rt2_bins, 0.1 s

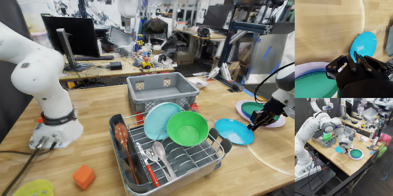R 535 -78 31, 6 40 -91, 17 90 41, 20. Camera 186 576 545, 80 -23 -56, -27 -96 2

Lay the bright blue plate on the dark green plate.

0 128 128 127 128 128 128 197
